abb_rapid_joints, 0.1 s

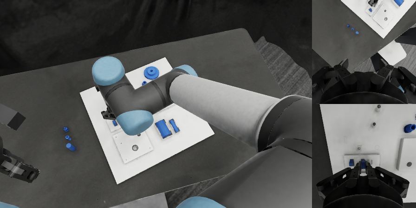R joints -165 -69 114 -134 -90 4, 480 17 44, 0 0 -100, 19 -98 0, 11. L joints -205 -117 116 -88 -90 17, 323 247 299, -2 0 -100, -66 -75 1, 85. Camera 161 -8 774, 41 -13 -90, -28 -96 0
T_ROB_R: MoveAbsJ [-165.1,-69.4,113.5,-134.5,-89.9,4.0], vmax, fine, tool0;
T_ROB_R: g_MoveTo 11.2;
T_ROB_L: MoveAbsJ [-204.6,-116.8,116.5,-88.4,-90.4,16.6], vmax, fine, tool0;
T_ROB_L: g_MoveTo 84.7;

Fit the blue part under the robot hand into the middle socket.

T_ROB_R: MoveAbsJ [-165.1,-69.0,113.7,-135.0,-89.9,3.9], vmax, fine, tool0;
T_ROB_R: g_MoveTo 0.1;
T_ROB_L: g_MoveTo 84.6;
